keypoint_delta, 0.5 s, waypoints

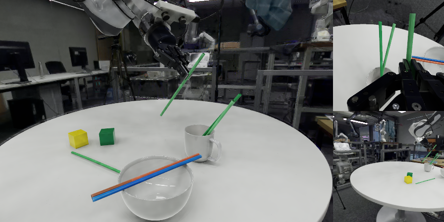R 51 52 530, 45 66 -60, -76 -8 -65, 7. Camera 317, -1 28 96, 100 2 0

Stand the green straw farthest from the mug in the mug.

R578503451495474467480478473
